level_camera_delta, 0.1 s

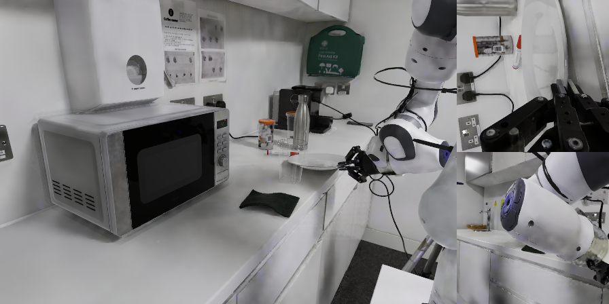R 400 355 1019, -45 37 82, 16 93 -33, 5. Camera 395, 0 29 96, 100 0 0

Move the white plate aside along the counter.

R499503502500499498540
